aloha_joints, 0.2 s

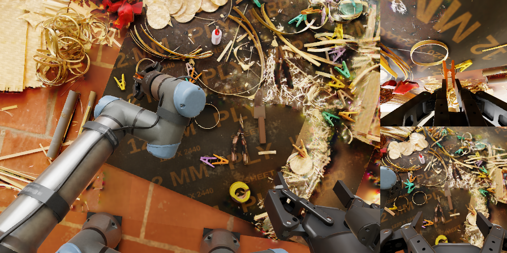R joints -72 -54 -110 -79 81 15, 374 -287 422, 48 -1 -88, -1 -100 1, 88. L joints -106 -117 -108 -36 135 106, 588 122 88, 29 65 -70, -89 45 5, 16. Camera 438 -109 763, 0 6 -100, 11 -99 -6
[-1.842, -2.038, -1.892, -0.630, 2.350, 1.843, 0.19, -1.256, -0.949, -1.914, -1.372, 1.417, 0.269, 1.00]

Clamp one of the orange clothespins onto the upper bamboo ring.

[-1.844, -2.060, -1.870, -0.675, 2.356, 1.787, 0.00, -1.256, -0.949, -1.914, -1.372, 1.417, 0.269, 1.00]
